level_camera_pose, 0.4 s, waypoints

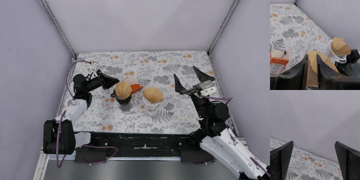R 198 526 386, -37 -48 80, 93 -21 30, 86. L -135 680 466, 88 -5 48, 37 -55 -75, 15. Camera 947, -4 86 50, 100 4 0
R549632346463452580593479530086 L466670366588495548537445425015

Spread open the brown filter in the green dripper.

R551634346460455580592481535087 L456659367588494548538446424070
